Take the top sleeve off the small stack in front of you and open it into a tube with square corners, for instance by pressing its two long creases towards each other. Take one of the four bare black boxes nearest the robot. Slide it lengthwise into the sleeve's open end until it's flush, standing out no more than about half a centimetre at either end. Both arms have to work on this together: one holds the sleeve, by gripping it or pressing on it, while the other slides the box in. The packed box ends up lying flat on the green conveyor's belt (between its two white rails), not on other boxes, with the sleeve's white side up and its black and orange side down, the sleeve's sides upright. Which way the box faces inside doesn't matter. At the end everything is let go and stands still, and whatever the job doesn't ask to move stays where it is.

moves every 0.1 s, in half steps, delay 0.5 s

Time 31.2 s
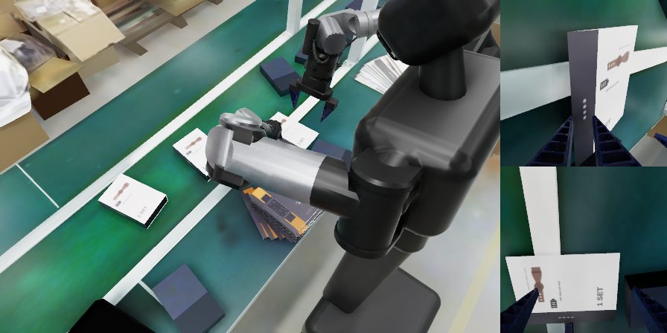C556 R548731461493599490582500442104e618643469 L525741437537578550546438563023e492640354

R499500496 L493484523498500501540
L495488519498498501523
L497488518500498500510e502508499
L494490512e498514494
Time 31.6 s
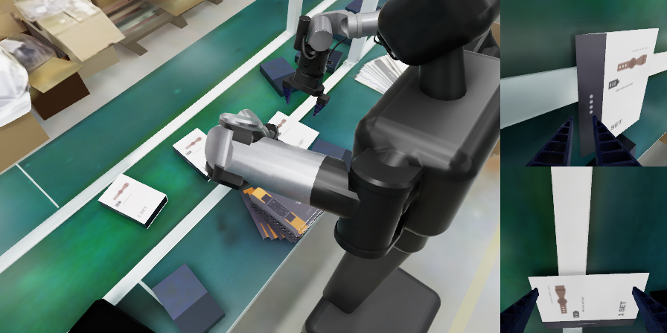C556 R545734468493599491581500441104e614647468 L522742434535581547548441565038e493640354

L493490516501498502500
L491488518
L489486522
L494492512e500510497
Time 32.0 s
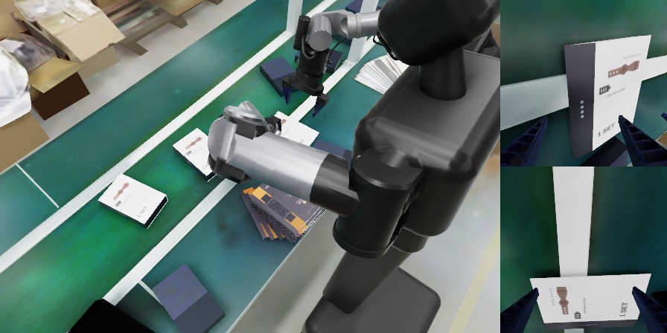C556 R545734468493599490581500441104e614647468 L521739438535582546549443566080e494639357

L502496506e498512494
hold
hold
hold
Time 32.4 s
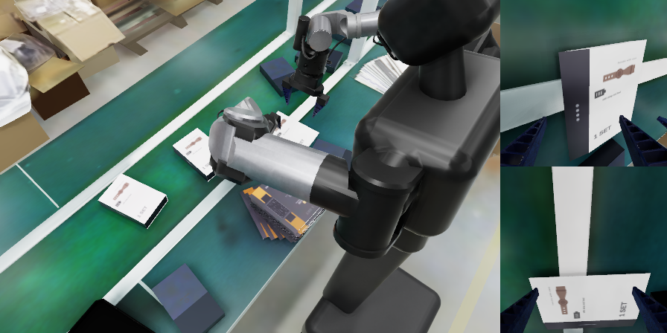C556 R545734468493599490581500441104e614647468 L519738440533582546549443566080e494640357

hold
R497530497 L507502515
R494560492 L514504530
R501546494 L513502523
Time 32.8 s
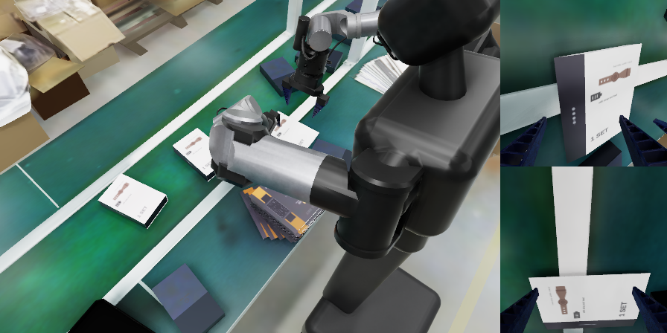C556 R545734468493599490581500441104e613648467 L520737441533582546549443566080e495641357

R501528502 L503504503
R498528504 L501508492
R497522493 L502510490
R493508488 L503512488
R486502486 L501510492e497514490
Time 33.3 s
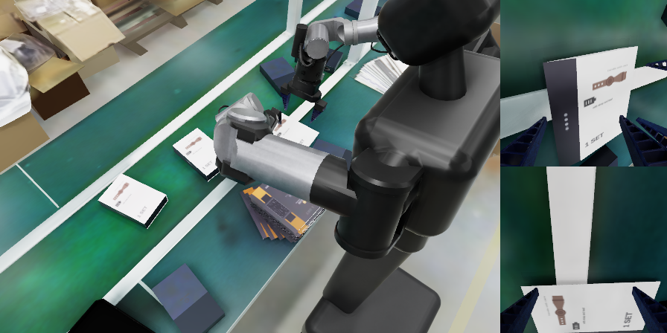C556 R544742466494599490581499442104e611651466 L521738445533582546549443566080e496642359

R485500484 L502506496e498514491
R488492489 L500504497
R492484491 L500506497
R489478486 L502506496
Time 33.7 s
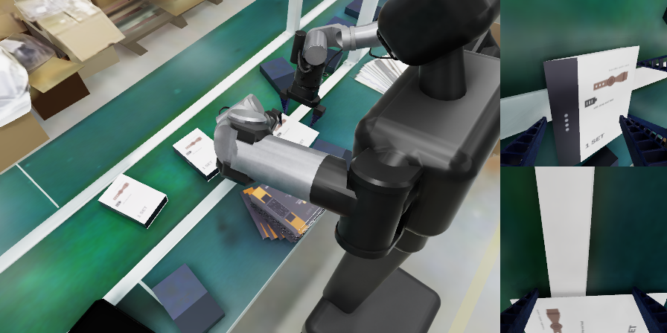C556 R543745464494599490581499441104e610653465 L522739443533582547549443566080e496643358

R486476483 L502506496
R482482481 L502506496
R485490484 L502506496
R487500484 L502506496
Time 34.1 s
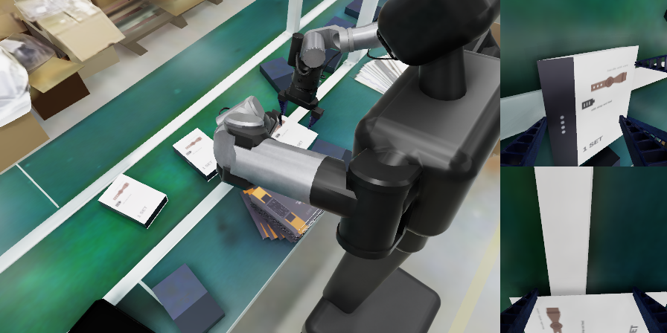C556 R542744463494599491581499441104e609653465 L522739443534582547548442566080e496644357

R487506484 L502506496
R490508488 L502506496
R492508493 L502506496
R497512500 L498496478
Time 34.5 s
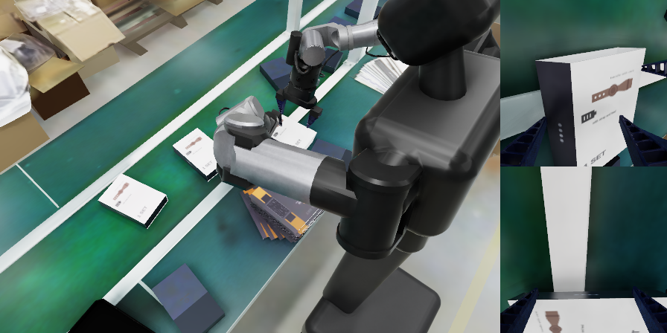C556 R539741459493599490581500441104e607652465 L522739443534582547548442566080e496644357

R498516501 L495488458
R500518503 L513490459500500500460e475480469
R503516503 L536496468500502500460e486486483
R503508503e506512495 L537500488499504498472
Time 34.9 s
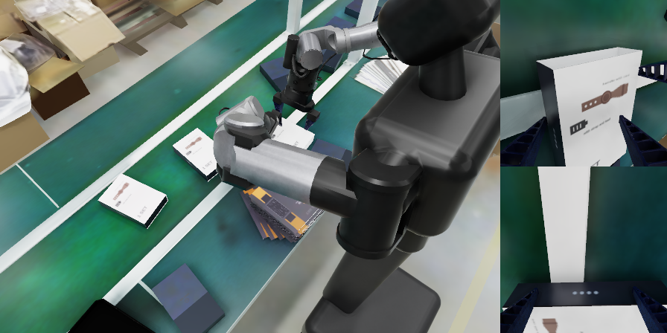C556 R537742457493599490581500442104e606653464 L522739442534582547548442566080e494643355

R500504503 L517502505500502500491
L508500509
L505500506
L503506503
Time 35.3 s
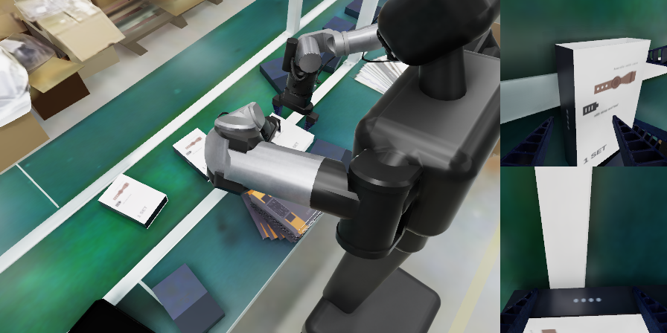C556 R537745457493599490581500441104e605654463 L524738436533582547548443566046e492641352

L502512499
L499514493
L495512491
R504494505 L495510491
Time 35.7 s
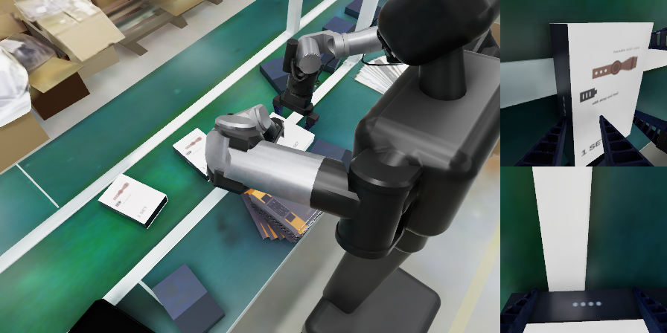C556 R537746457494599491581500441104e606655463 L525738436533582546548443566038e492641352

R509490511 L497510493e498514491
R510462512 L497510493e498514491
R512438508 L497508493
R505440506 L497508493
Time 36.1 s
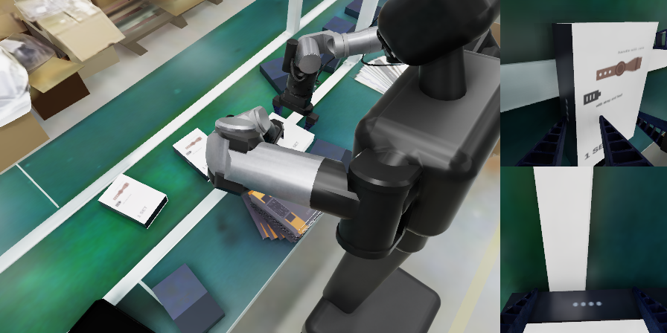C556 R537745457493599490581500441104e606655463 L525740436534582547548442566038e492642352

R516458482506484501481 L497510493
R530468461509470498481 L497510493
R536472448509464498491 L497508493
R536474448510462497500 L497508493
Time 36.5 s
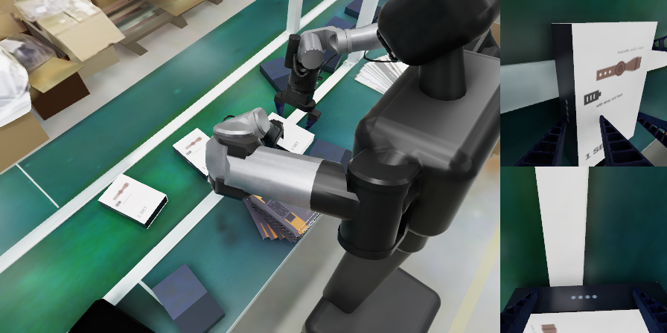C556 R538738458493599490581499441104e608652465 L525740436534581547548442565038e492644351

R523486471506478498500 L497510493
R521486472507478499500 L497510493
R533480461510468497500 L497508493
R523486468506478498500 L497508493
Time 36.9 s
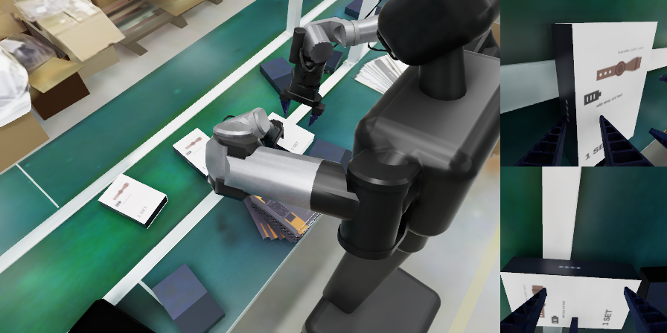C556 R543731450494600493590502457085e611648467 L525740436534581547548442565038e492644351

R521484472507480499500e502504499 L497510493
R531478459509470498500e496504498 L497510493
R519486467504478499500 L497508493
R517488476506480498500 L497508493
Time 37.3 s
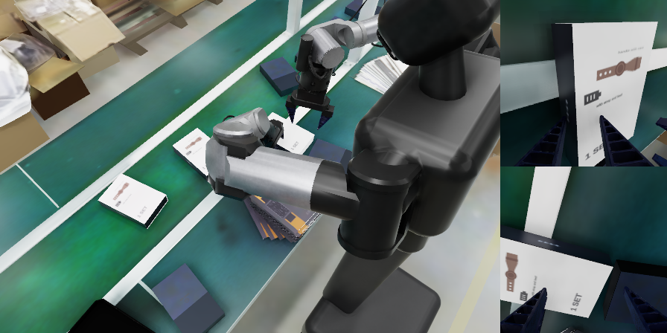C556 R548727441497600497597502477085e612646468 L525740436534581547548442565038e492644351

R523486471509478498500 L497508493
R519484467506476501500 L497508493
R513492484504486499500 L497510493
R511494488504490499500 L497510493
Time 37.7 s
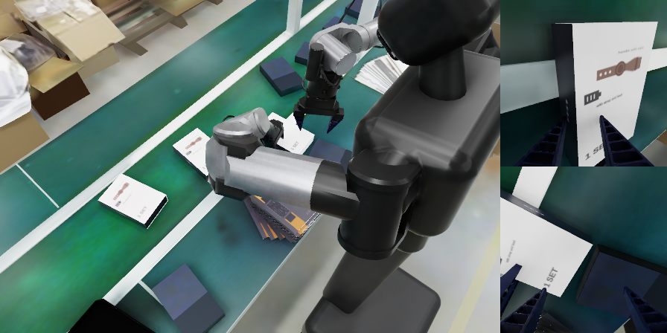C556 R553723434498600501600502494085e611646467 L525740436534581547548442565038e492644351

R512492486504490499500 L497508493
R512492486504490499500 L497508493
R508494491504490499500e487482503 L497508493
R508496494503492500500e488480504 L497510493
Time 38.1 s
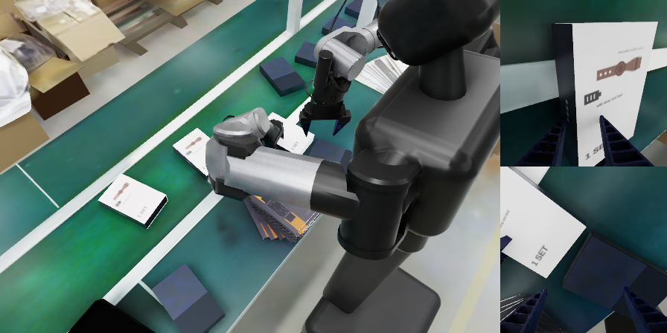C556 R556721428498600504600502508085e609646467 L525740436534581547548442565038e492644351

R507496497503494500500 L497510493
R508496494503494497500 L497508493
R508496494503494497500 L495508491
R506496495 L497508493
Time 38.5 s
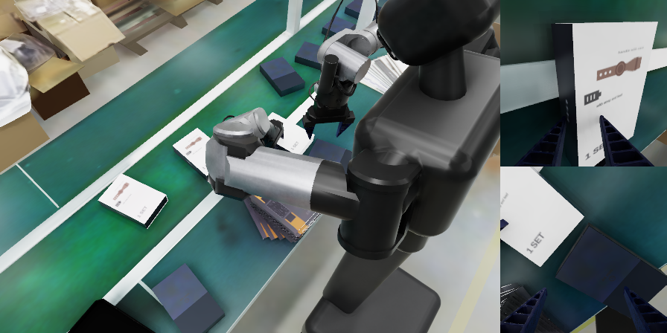C556 R558720425498600505599501515085e607645467 L525740436534581547548442565038e492644351

R504498499e495486504 L497510493
Re497486503 L497510493
R501500507 L497508493
R502500506 L497508493
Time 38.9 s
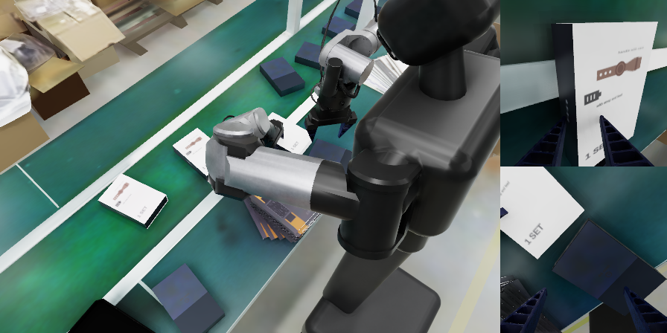C556 R559719423498600506598500520085e605643467 L525740436534581547548442565038e492644351

R502500506 L497510493
L497510493
L497508493
L497508493
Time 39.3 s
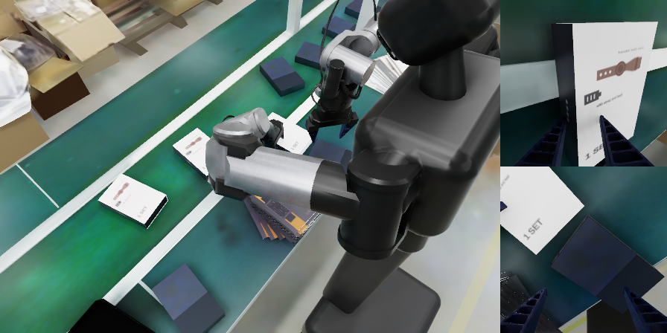C556 R560718422498600506598500520085e605642468 L525740436534581547548442565038e492644351

L497510493
L497508493
L497508493
L497510493
L497508493
R521508488495484497500 L497508493
R544516478489470493500 L497508493
R557522472488468492500 L497508493
R554522472490468490500 L497510493
R554520472490466490500 L497510493
R554520472488466492500 L497508493
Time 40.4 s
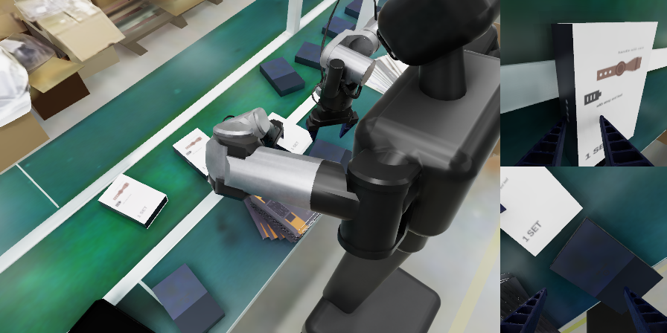C556 R561719422499600506597500525085e606642468 L525740436534581547548442565038e492644351

R557520472487468490500 L495508491
R554520472487468490500 L497508493
R553522473487468490500 L497510493
R553522473488468492500 L497510493
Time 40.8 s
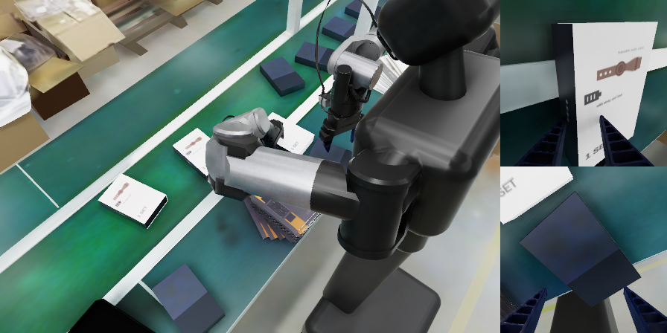C556 R574724416506600498586496551085e610644468 L525740436534581547548442565038e492644351

R546524474488468492500 L497508493
R541526475487466490500 L497508493
R535528480490466490500e497534487 L497510493
R533530481490468490500e496536485 L497508493
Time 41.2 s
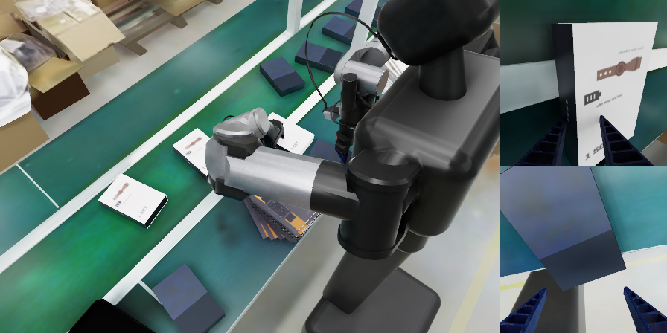C556 R584727412513599492572496569085e612646468 L525740436534581547548442565038e492644351

R520536487492484493500 L497508493
R506540498 L497510493
R499542498 L497508493
R499544498 L497508493
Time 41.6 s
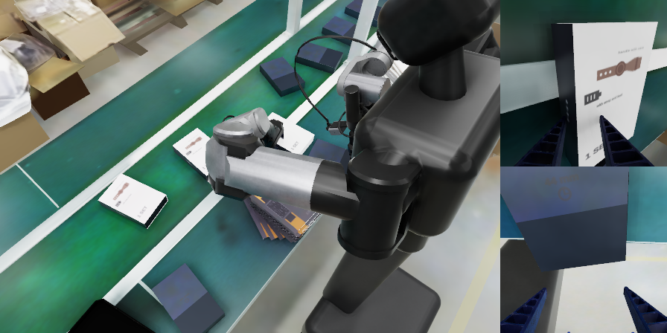C556 R593733407523597488549499587085e612651466 L525740436534581547548442565038e492644351

R490526503501500504500 L497510493
R481508508505500509500 L497508493
R472500510507500515500 L495508491
R467500513508502517500 L497510493
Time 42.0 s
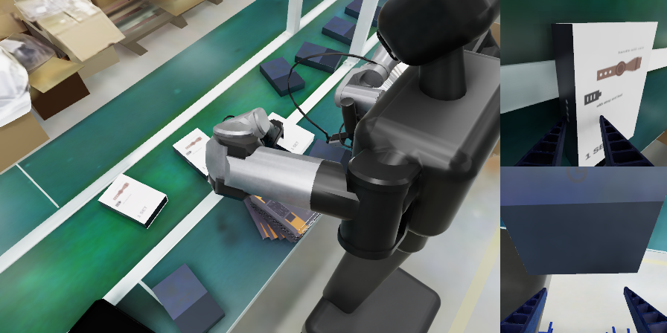C556 R595740406526596487546500589085e612655464 L525740436534581547548442565038e492644351

R458500518505510509500 L497510493
R451500522500516503500 L497508493
R445500521502516506500 L497508493
R450500514503512507500 L498510491
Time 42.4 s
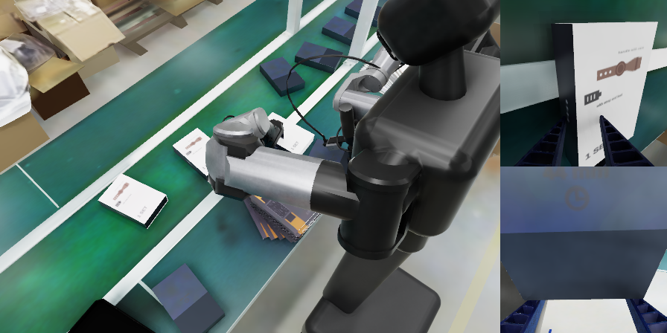C556 R591744408520598490546500589085e612656464 L525740436534581547548442565038e492644351

R458500505502508506500e491512492 L498510491
R474500503e495512494 L498508491
R481502505501502502500 L498508491
R481502508503502503500 L498510491
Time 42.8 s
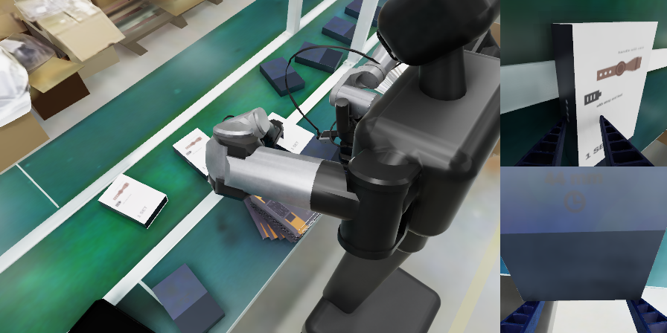C556 R583744412514599492554499584085e612656464 L525740436534581547548442565038e492644351

R479500509 L498510491
R482500507503500503500 L498508491
R484500505 L498508491
R485500504501502504500 L498508491
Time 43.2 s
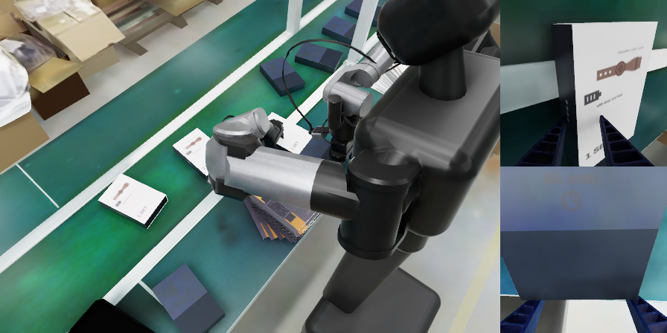C556 R576744413511599493557500582085e610656463 L525740436534581547548442566038e492644351

R485500507 L498508491
R487500506 L498508491
R491500502 L498508491
R494500499 L498508491
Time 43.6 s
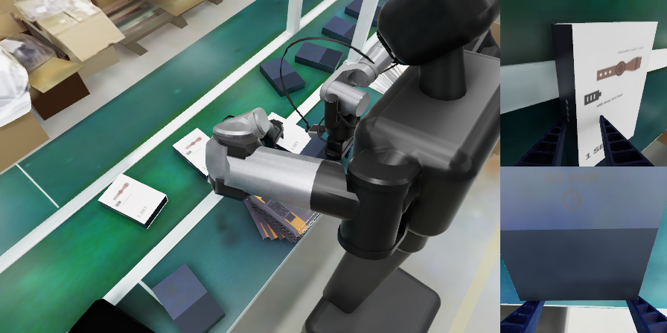C556 R573744415509599494558500582085e609656463 L525740436534581547548442566038e492644351

R496500498 L499508493
R496500498 L499508493
R496500498 L499508493
R496500498 L499508493
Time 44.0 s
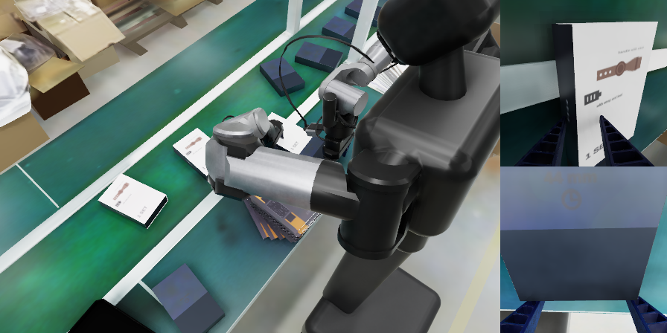C556 R572744416508600494558500581085e609656463 L525740436534581547548442566038e491644351

L499508493
L499508493
L499508493
L499508493
L499508493
L499508493
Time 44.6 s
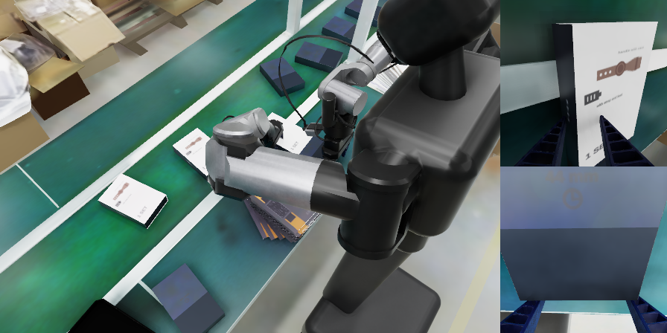C556 R571744416508600494558500581085e608656463 L525740436534581547548442566038e491644351

L499508493
R475500517505500506500 L499508493
R451500534509500511500 L499508493
R446500538509500511500 L499508493
R445500537508500509500 L498508491
R442500539509500511500 L498508491
R446498538507502512500 L499508493
R457500532504502505500 L499508493
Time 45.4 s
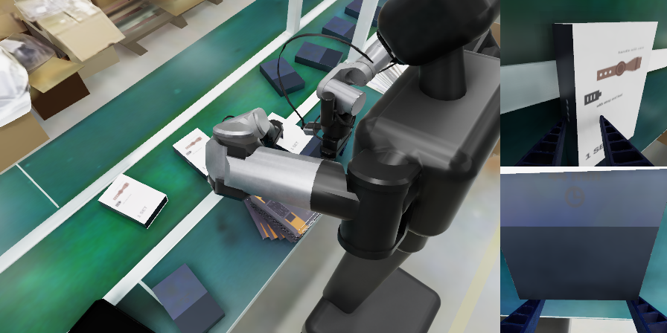C556 R565744420503600498558500581085e607656463 L525740436534581547548442566038e491644351

R458500534 L499508493
R469500525e489506493 L499508493
R481500518e496508495 L499508493
R495502507 L501498494
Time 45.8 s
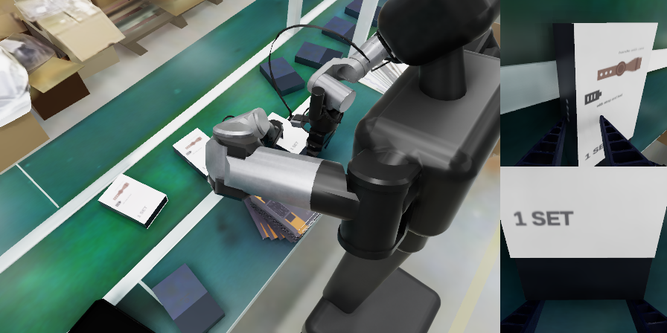C556 R555744426496600502558501581085e604655463 L525740436534581547548442566038e491644351

R498500507 L502486496
R493500511503500503500 L489464486498502501522
R489500512 L474444480500502500523
R490500513503502503500 L472446481502500499512
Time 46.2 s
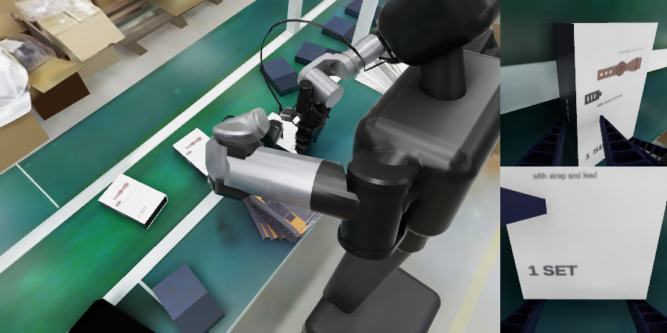C556 R548744431496600503558500581085e601655462 L525740436534581547548442566038e491643350

R478500520 L477446480
R466500528 L473446473
R461500529502504499500 L470448475
R464500529 L467454472
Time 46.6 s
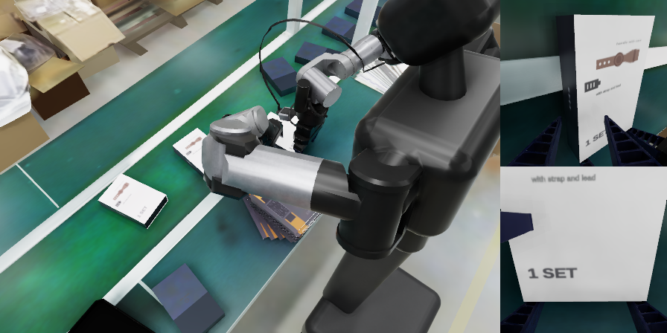C556 R547744432495600503558500581085e601655462 L521734432533583546548444567059e489639347

R464500532 L461458467
R464500532500504500500 L460462466
R464500529 L460466463
R465500530 L457468460
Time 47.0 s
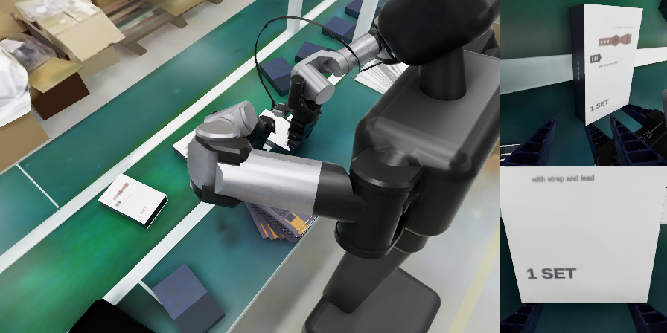C556 R539744437494600504559500581085e597654461 L514723425534582546548443567060e484631338

R464500532500504500500 L455470459
R478500520 L475480479
R476500522 L495492497
R470502527502502499500 L503496503
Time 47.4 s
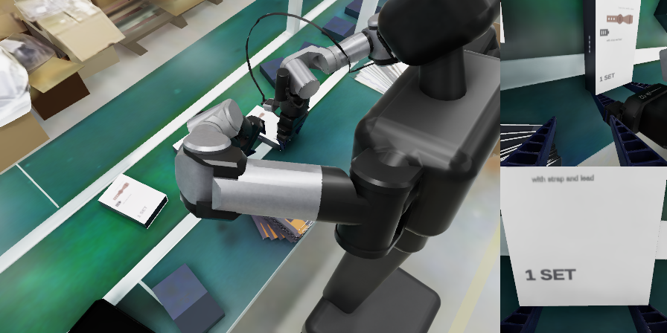C556 R532744443494600504560500580085e592654459 L504716417534582546549443566060e481627329

R465500530 L503496503
R483500517 L504494505
R487500516500504500500e491508489 L504494505
R486500514e487508487 L503496503
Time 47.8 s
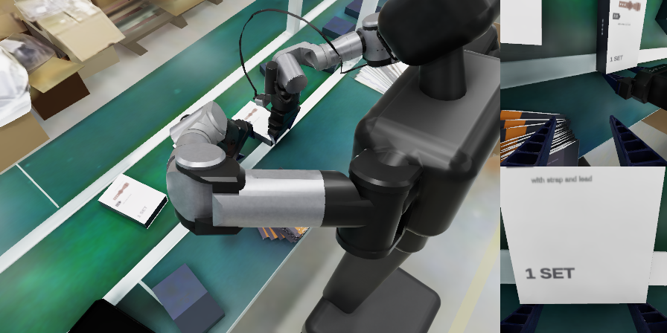C556 R527744447494600504561501579085e588653456 L499714412534582546548443566060e481626323

R488502514 L500496503
R490502513
R490500510
R495500507
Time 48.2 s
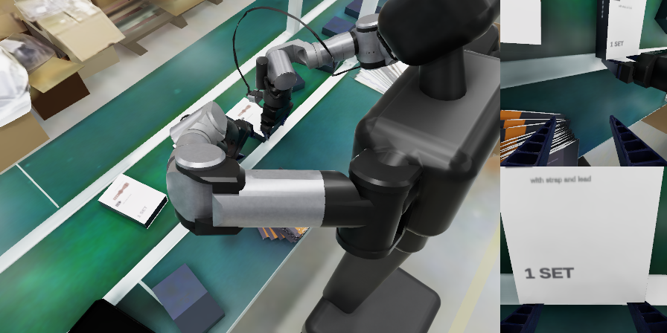C556 R520744451494600504562500578085e583653453 L500714412534582546548443566060e481626323

R495500507
R493500508
R490500510500502500500
R493500508
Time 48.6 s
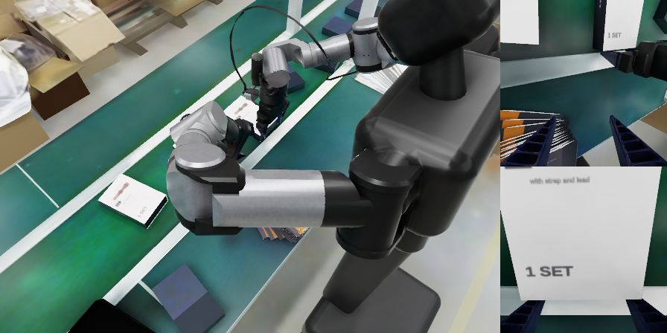C556 R518744453494600504563500578085e580654451 L500713412534582546548442566060e481626323

hold
hold
hold
hold
